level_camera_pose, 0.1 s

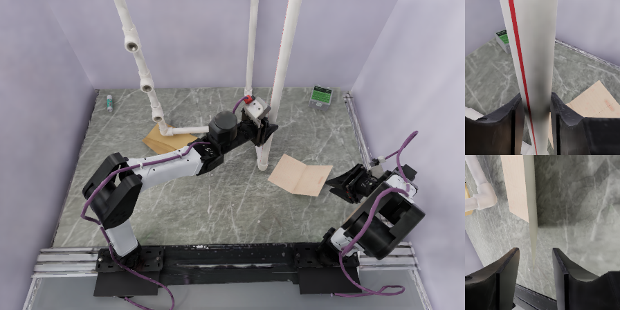R 355 852 404, -45 64 62, 55 75 -38, 34. L 131 668 520, 82 3 57, 57 -3 -82, 25. Camera 944, 2 85 52, 100 -2 0
R589713351455564562555575462034 L533667380582503557557497418025

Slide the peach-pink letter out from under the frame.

R590711352455564563556574464035 L534671379581507559559500419000
